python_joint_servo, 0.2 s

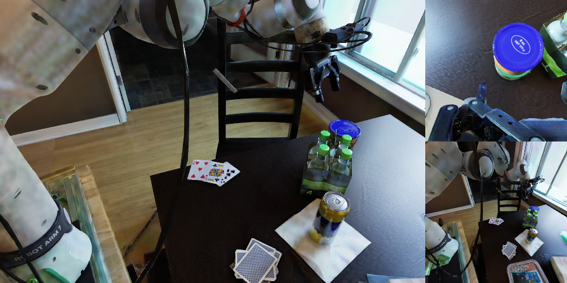R joints 11 58 -3 -54 -30 111 -78, 795 12 198, 9 -49 -86, -98 -18 0, 87. Camera 149 -400 623, 38 66 -65, 85 -53 -3
arm.servo_j([0.193, 1.018, -0.054, -0.948, -0.516, 1.937, -1.370])
arm.gripper.move(0.087)

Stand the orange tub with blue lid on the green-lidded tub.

arm.servo_j([0.197, 0.987, -0.052, -1.002, -0.518, 1.940, -1.356])
arm.gripper.move(0.088)
